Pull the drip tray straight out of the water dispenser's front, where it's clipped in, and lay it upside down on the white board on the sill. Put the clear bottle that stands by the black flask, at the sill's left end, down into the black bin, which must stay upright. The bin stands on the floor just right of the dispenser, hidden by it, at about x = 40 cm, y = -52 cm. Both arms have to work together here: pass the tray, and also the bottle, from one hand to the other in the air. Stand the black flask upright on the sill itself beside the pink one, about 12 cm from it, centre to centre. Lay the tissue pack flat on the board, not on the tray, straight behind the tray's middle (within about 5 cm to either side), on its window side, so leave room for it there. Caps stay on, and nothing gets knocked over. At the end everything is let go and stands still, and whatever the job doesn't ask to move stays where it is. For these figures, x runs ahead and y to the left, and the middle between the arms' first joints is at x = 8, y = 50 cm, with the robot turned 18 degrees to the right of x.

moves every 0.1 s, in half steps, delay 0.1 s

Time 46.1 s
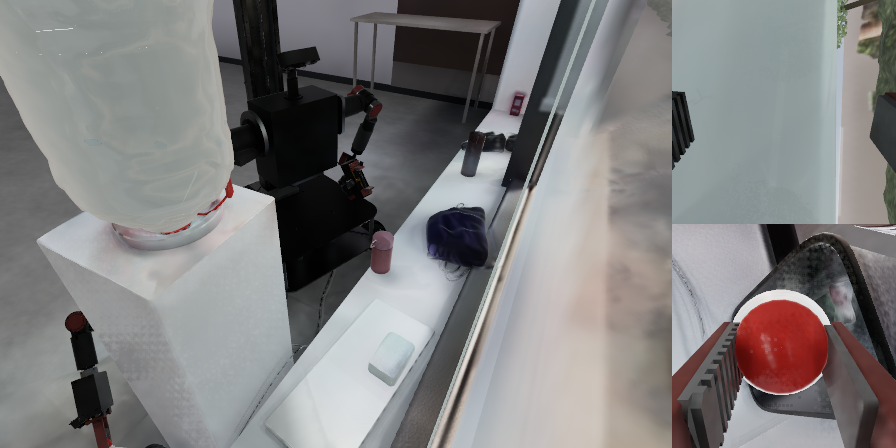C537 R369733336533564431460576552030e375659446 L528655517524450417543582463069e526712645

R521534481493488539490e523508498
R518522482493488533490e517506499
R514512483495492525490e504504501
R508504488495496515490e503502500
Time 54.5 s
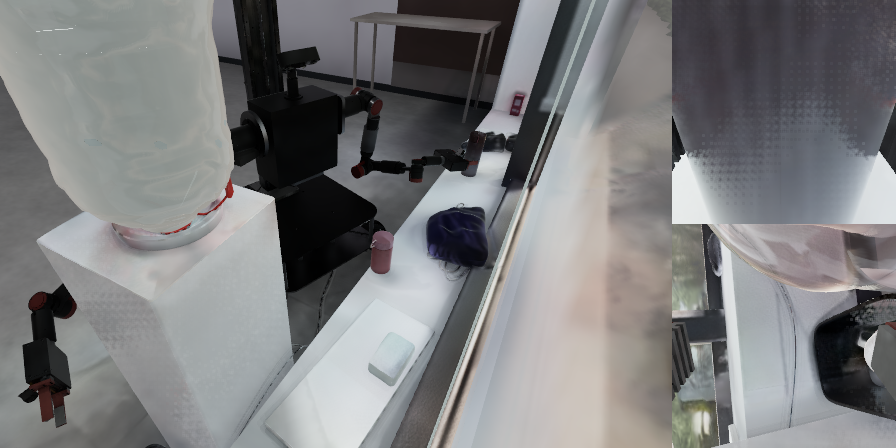C537 R349706339547535419476593526070e355659454 L660694630592514536537500407069e540711643

L500500500500500500481
L500500500500500500481
L500496500
L500492500
L500484500
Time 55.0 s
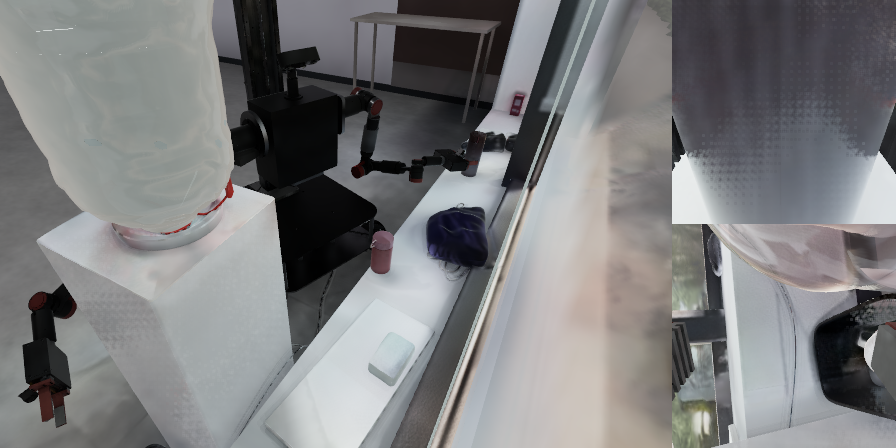C537 R349706339547535419476593526070e355659454 L660694630592514536536500407069e540711643

L500478500
L500474500
L500472500
L500478500
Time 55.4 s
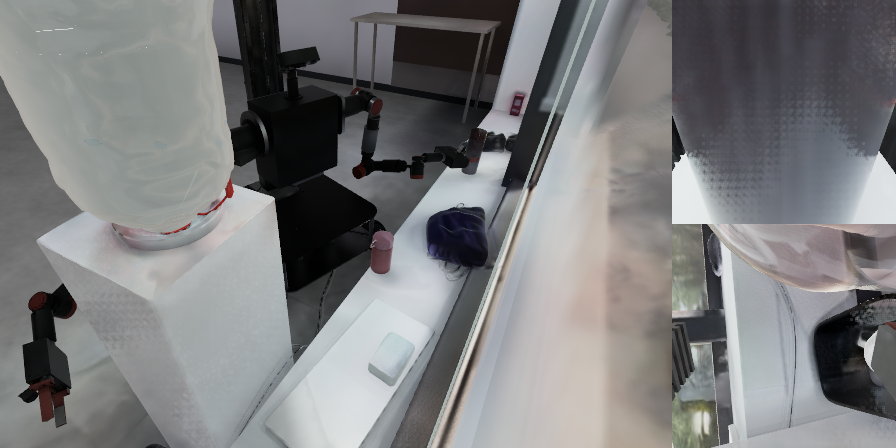C537 R349706339547535419476593526070e355659454 L660690630592515536537500407069e541711642

L500486500
L500494500
hold
hold
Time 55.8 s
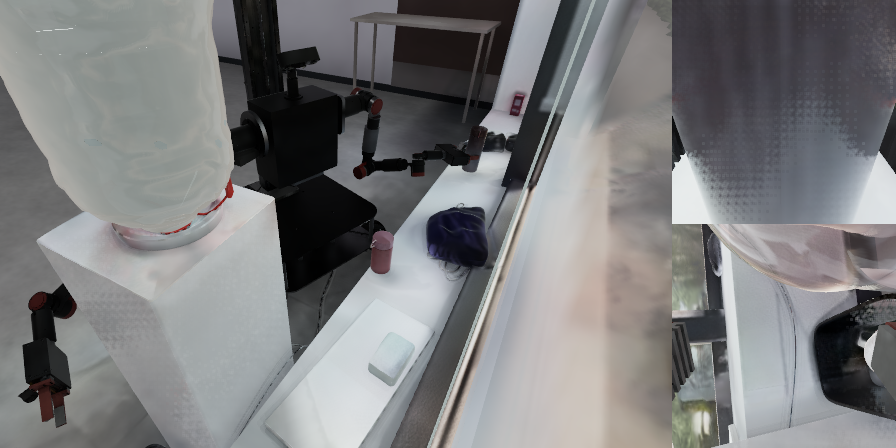C537 R349706339547535419476593526070e355659454 L660687630592515536537500407069e542711640

hold
L501498474497508500490e500500494
L497496405493528502490e492502482
L481486318486552501490e485502466
L454462253477570499490e478502452
L419424223471580494490e473498443
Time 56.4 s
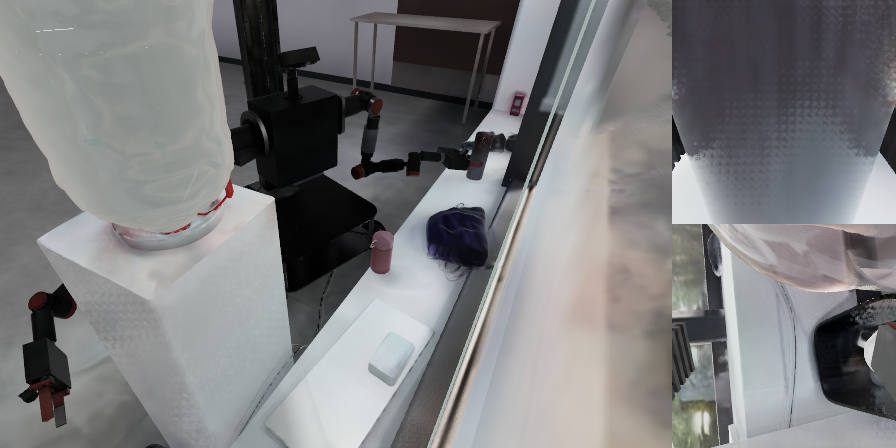C537 R349706339547535419476593526070e355659454 L657685602598517508509493401069e540711636

L384386233465582486490e468496439
L358354266460578479490e467494443
L356346327460564479490e470492448
L381368390467548483490e478492458
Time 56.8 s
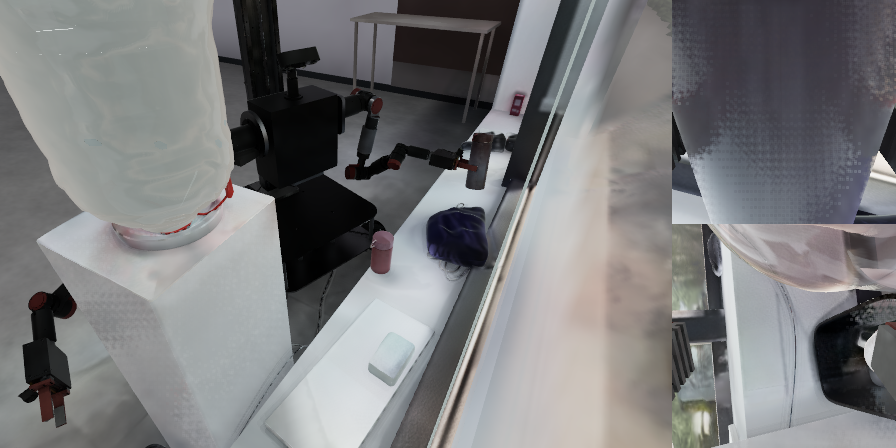C537 R349706339547535419476593526070e355659454 L631659549586499449451472417069e534710624

L425412444478528489490e485494474
L473470479491510498490e495498490
L497496497
hold
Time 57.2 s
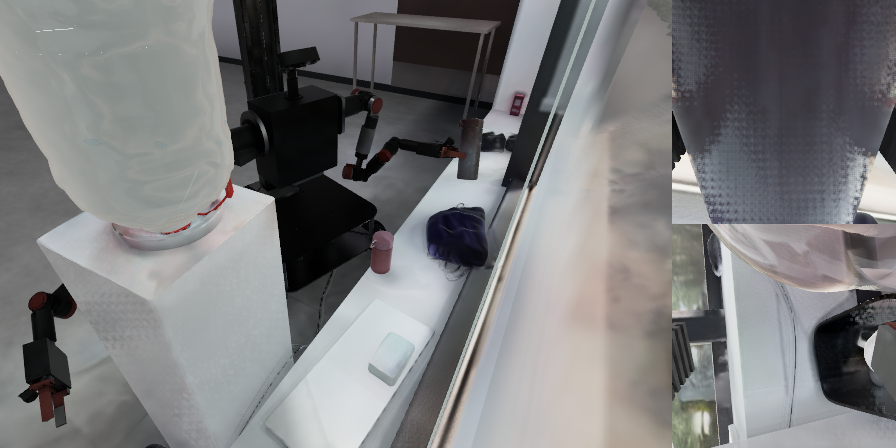C537 R349706339547535419476593526070e355659454 L618644537576487436436465432069e531709619

hold
hold
L476502461504512495490e512502505
L410518371512540486490e548504515
L329560294525568480490e589502526
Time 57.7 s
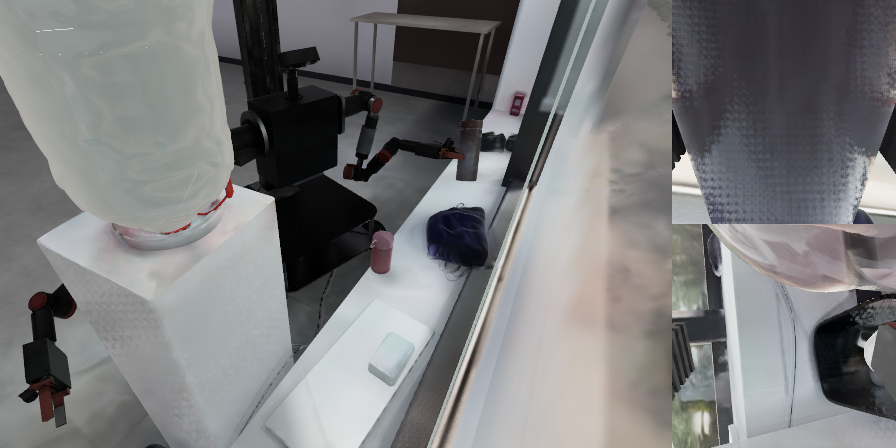C537 R349706339547535419476593526070e355659454 L613644530570486430430469436069e535709620

L274624284539582476490e616494531
L274688336548580475490e619486533
L324704410547562482490e602480532
L398650465532536490490e565482519
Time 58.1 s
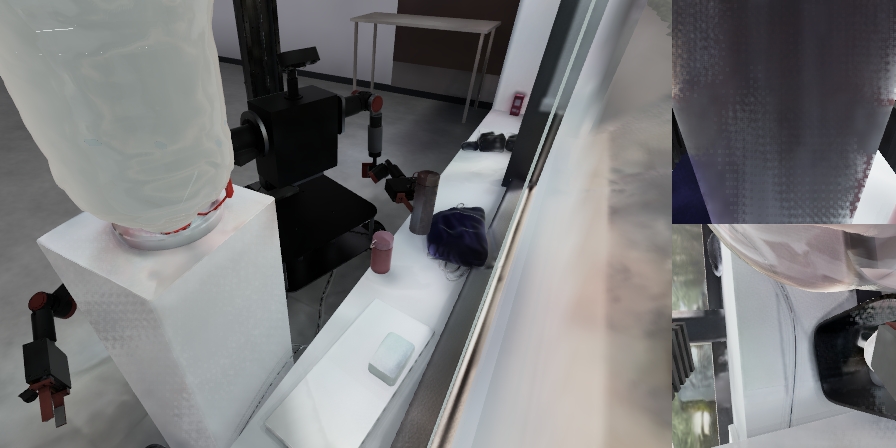C537 R349706339547535419476593526070e355659454 L569675491519505402402495480069e555708625

L465560494512512495490e525492508
L496510499
hold
hold
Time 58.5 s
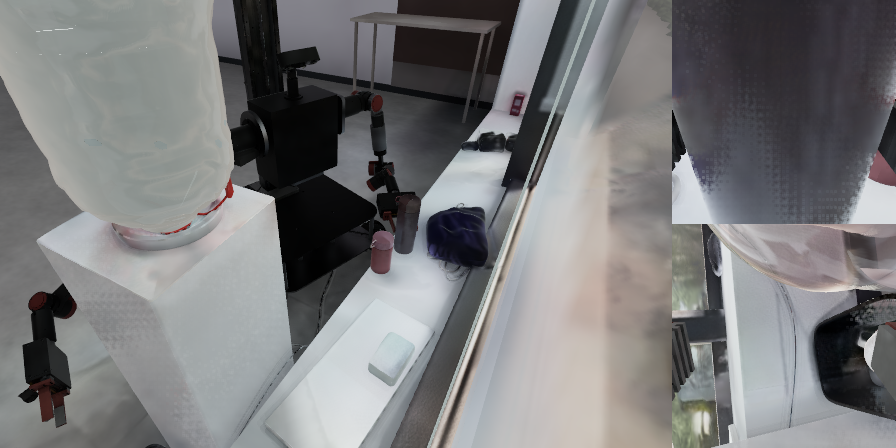C537 R349706339547535419476593526070e355659454 L560688489510514401400500490069e562706628

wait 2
L500504500
L500508500
L500516500
L500520500
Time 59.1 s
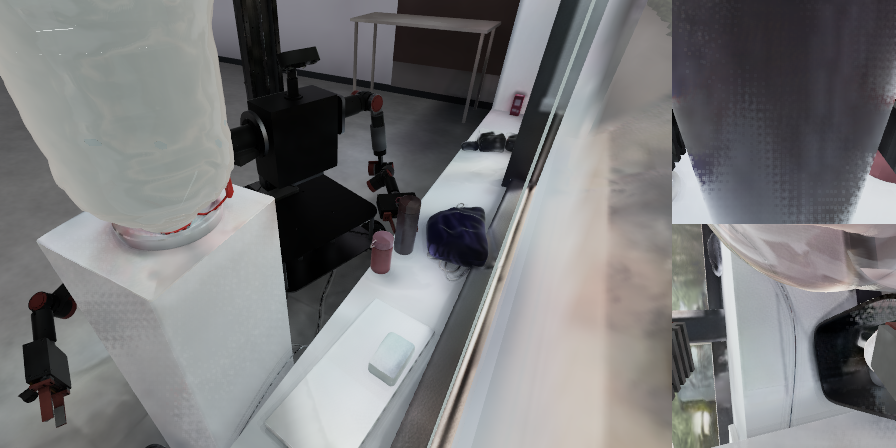C537 R349706339547535419476593526070e355659454 L560690489510514401400500490069e562706628

L500520500
L499516502
L500512500
L500510500
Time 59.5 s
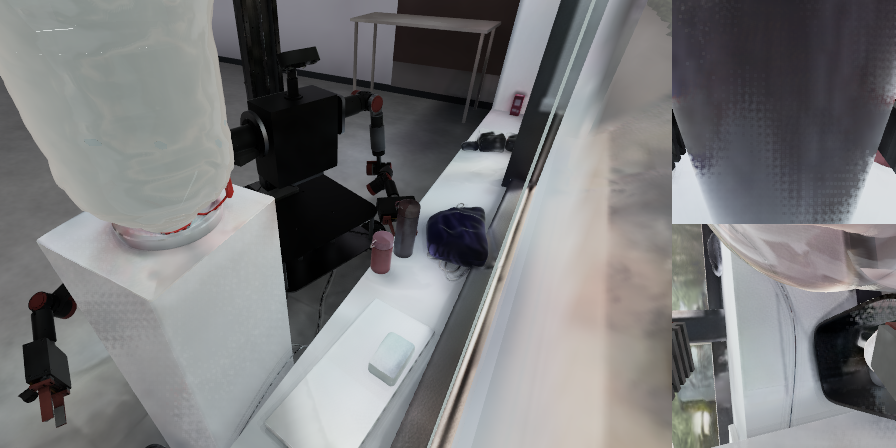C537 R349706339547535419476593526070e355659454 L560693489510514401400500490069e560707629

L500506500
L500506500
L500504500500500500514
hold
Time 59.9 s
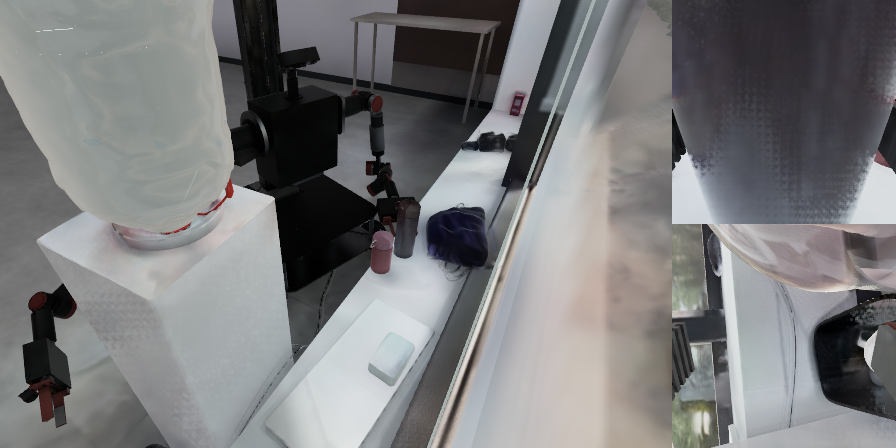C537 R349706339547535419476593526070e355659454 L560694489510513401400500490069e559707630

hold
hold
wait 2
L499500504
L499500507
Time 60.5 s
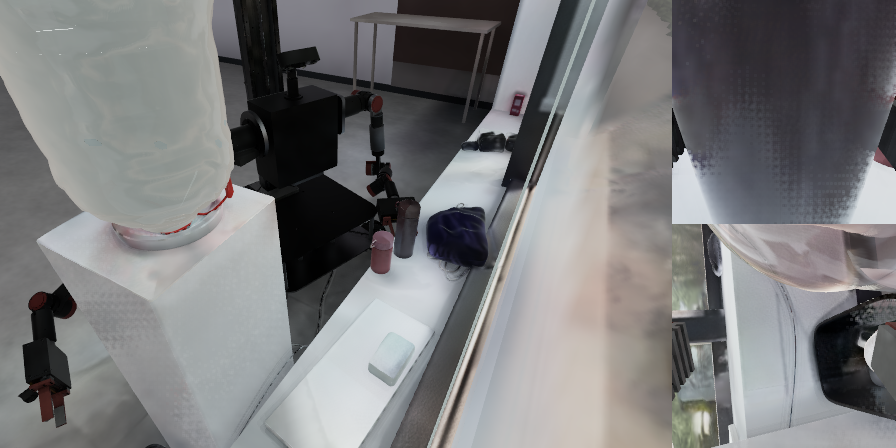C537 R349706339547535419476593526070e355659454 L560694489509513401400500490070e559707630

L500500513
L499498520
L497498521
L497500521
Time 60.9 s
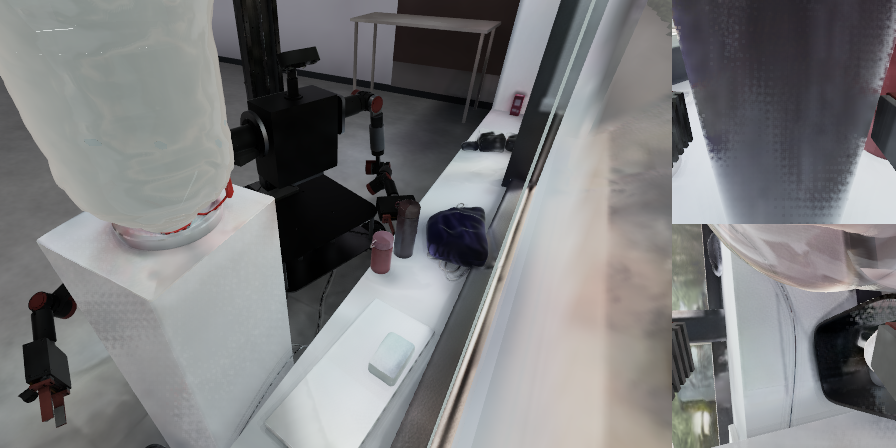C537 R349706339547535419476593526070e355659454 L560693492510513401400499490070e559708633

L497498519
L496498520
L494494519
L491492516
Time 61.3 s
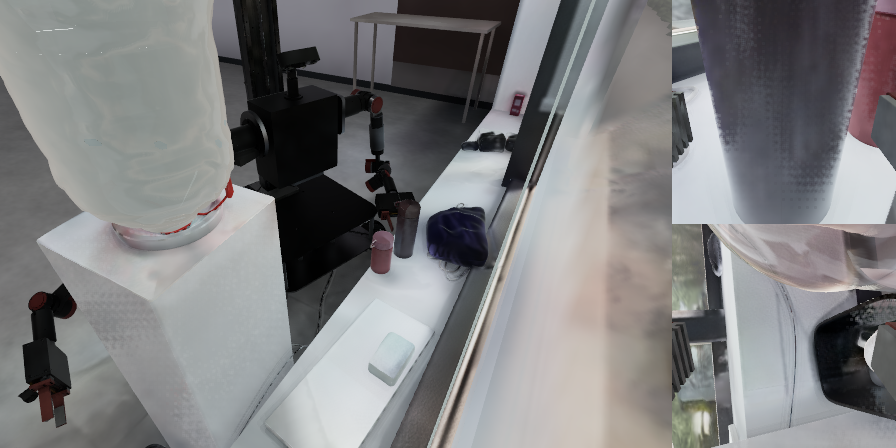C537 R349706339547535419476593526070e355659454 L560692496510513401400500490070e559708636

L492494512
L492494512
L492494512
L494494510
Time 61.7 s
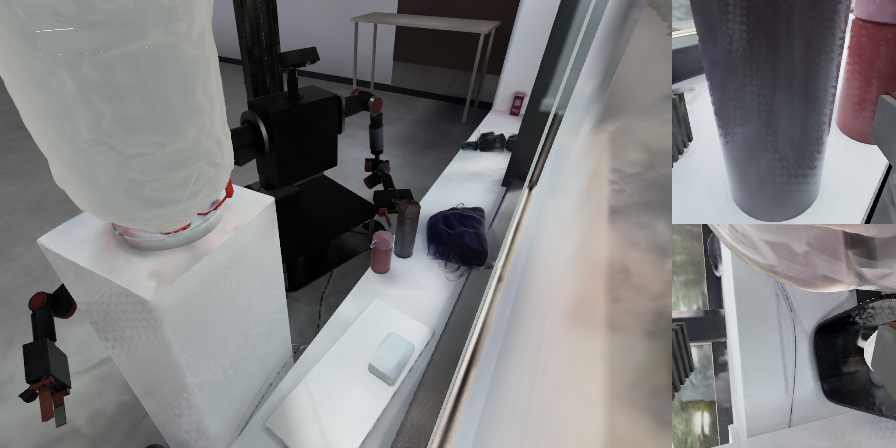C537 R349706339547535419476593526070e355659454 L558691499510513401400500490070e558708638

L496496507
L495496506
L494496508e486504504
L495496509e485504505
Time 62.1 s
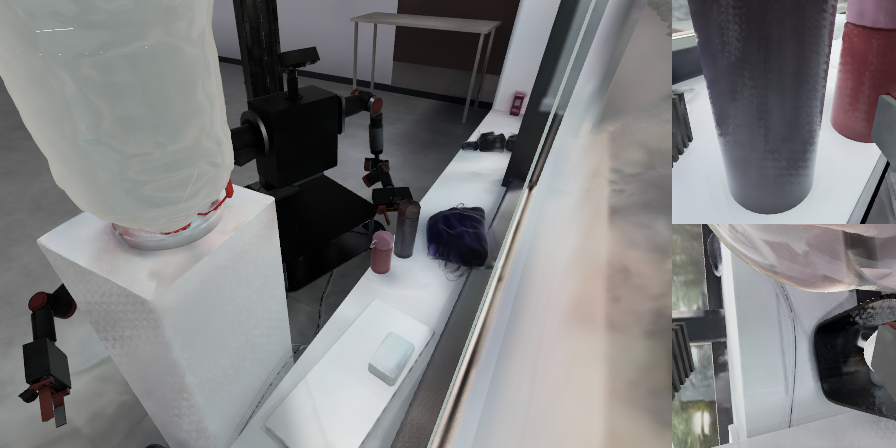C537 R349706339547535419476593526070e355659454 L557690501510513401400500490070e558708639

L494496508
L495496506
L497496503
L497498503
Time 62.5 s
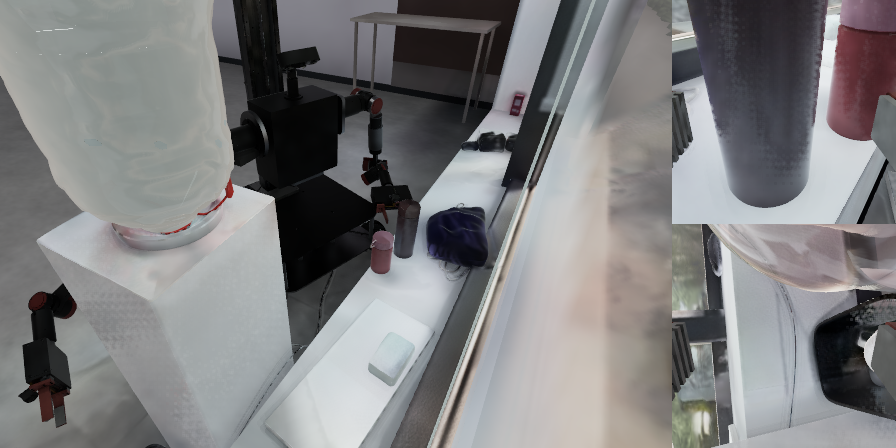C537 R349706339547535419476593526070e355659454 L556689502510513401400500490070e556709640

L498498506
L496498505
L497496503
L497496503
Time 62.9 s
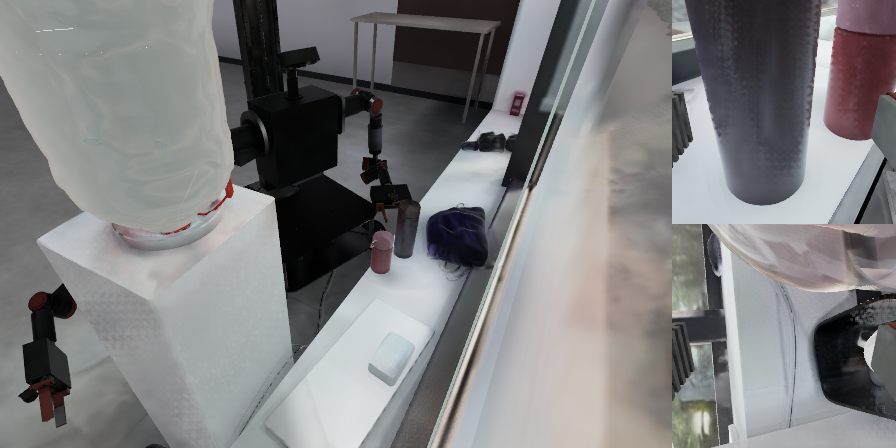C537 R349706339547535419476593526070e355659454 L555688503510513401400500490070e556709641

L496498505e485504503
L496500505e482504503
L497498503
L499498504
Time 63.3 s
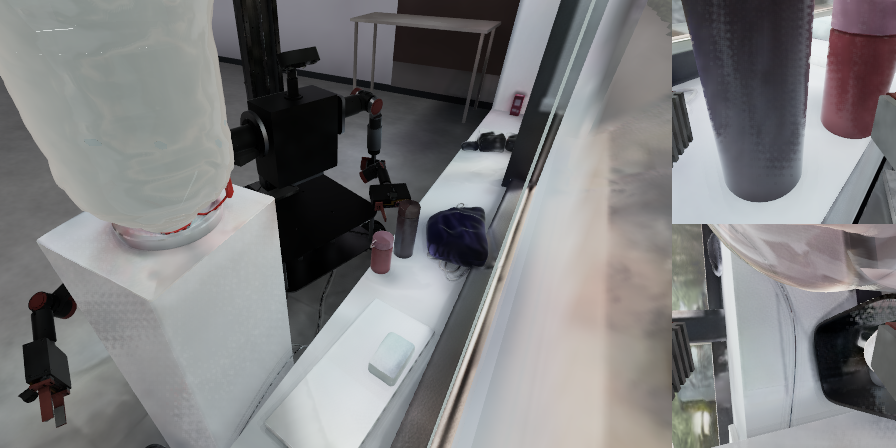C537 R349706339547535419476593526070e355659454 L554688504510513401400500490070e554710641

L497498503
L497498503
L497498503
L499498504
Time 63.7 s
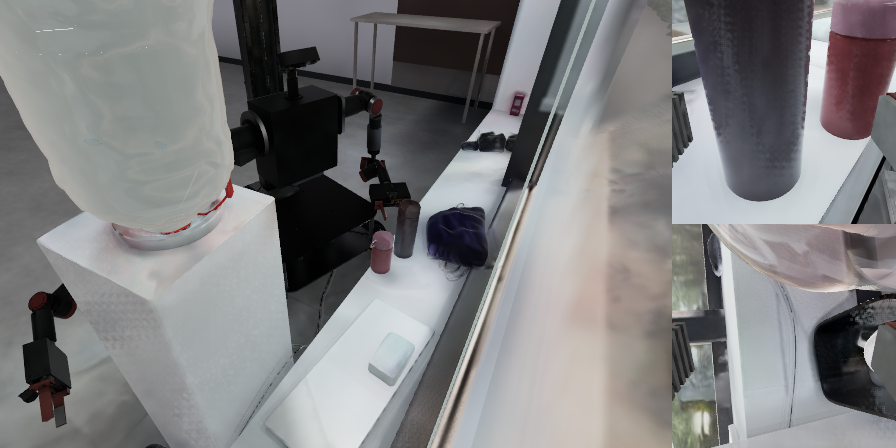C537 R349706339547535419476593526070e355659454 L554687504510513401400500490070e553710641

L497498503
Le484504500
Le486504501
hold
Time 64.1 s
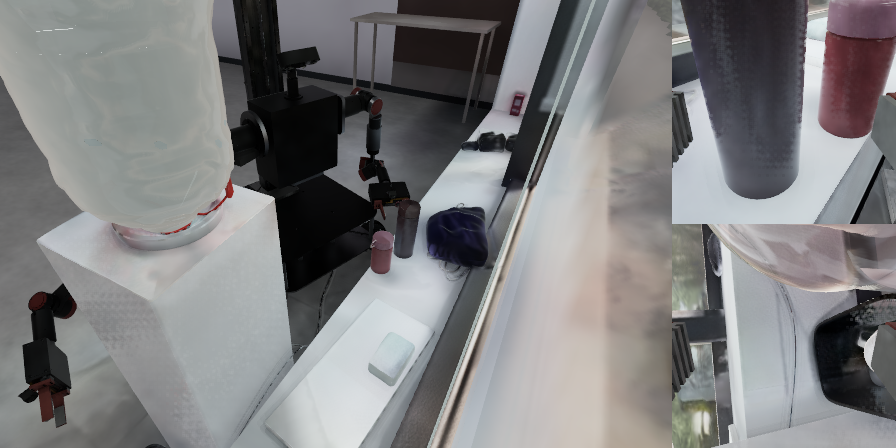C537 R349706339547535419476593526070e355659454 L554687505510513401400501490070e552710642

hold
hold
R503502505501498498500e500500500
R511510515502496494500e504506501
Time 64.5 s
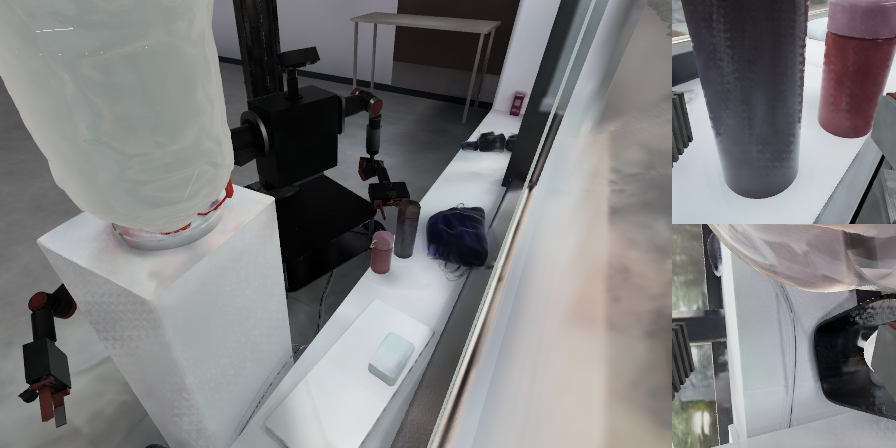C537 R349706339547535419476593527070e355660454 L554687505510513401400500490070e552710642

R522520527503494490500e510514501
R529526540505492485500e516522503
R534530553504488483500e516528506
R532526564503486481500e514532512
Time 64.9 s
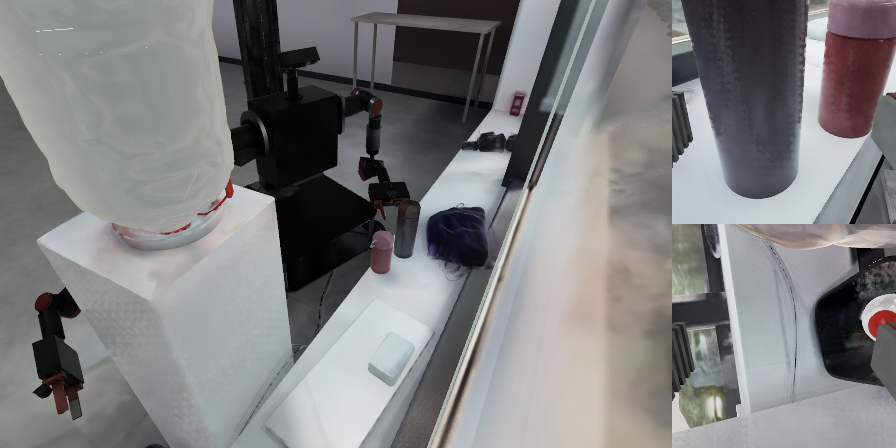C537 R353710346554533423483595528070e357663454 L554687505510513401400500490070e552710642

R530520573500486479500e521540513
R526512580497486479500e524544515
R522502588494486482500e526548519
R521492592492484485500e527550523
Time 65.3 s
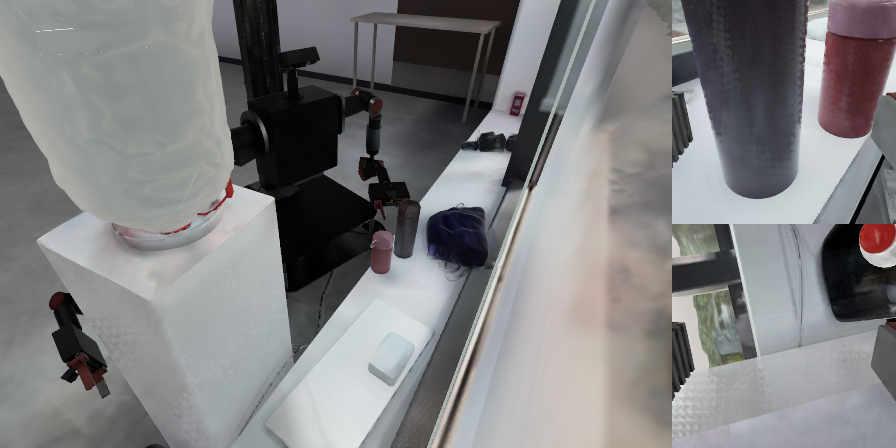C537 R359712362566522428495597525070e360671457 L554687505510513401400500490070e552710642

R522482598489482488500e522550529
R519474601485482490500e520550533
R524472602482480493500e515546534
R526470601483478496500e513542534
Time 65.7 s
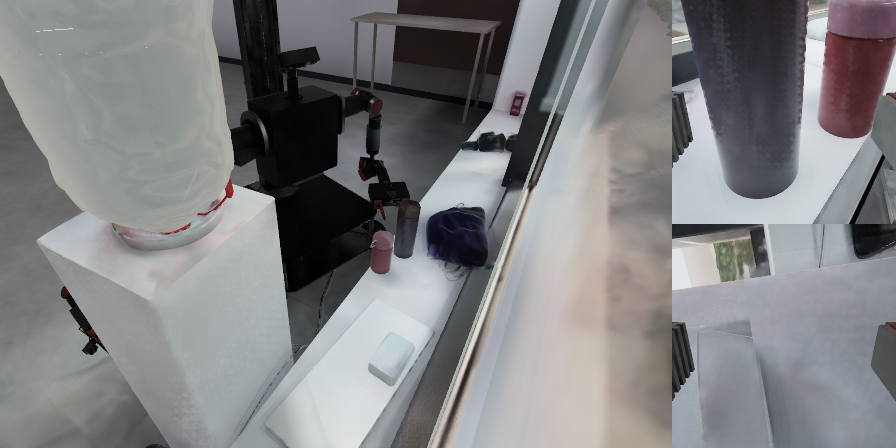C537 R363707383577509436501599515070e365681463 L554687505510513401400500490070e552710642

R525472597484478500500e510536535
R524478589486480501500e508532531
R523482578487482500500e506526526
R517486557490486499500e503518521
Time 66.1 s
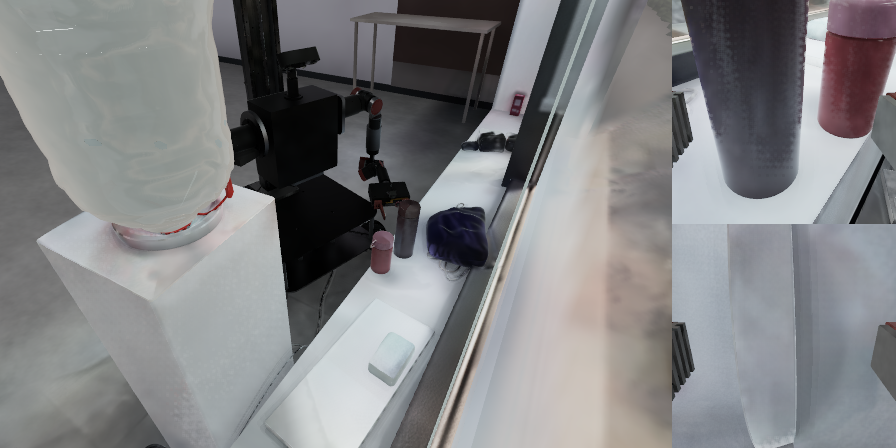C537 R369702403586502448500600503070e367688470 L554687505510513401400500490070e552710642

R510492535494492500500e500510513
R504498514e500504506
hold
hold
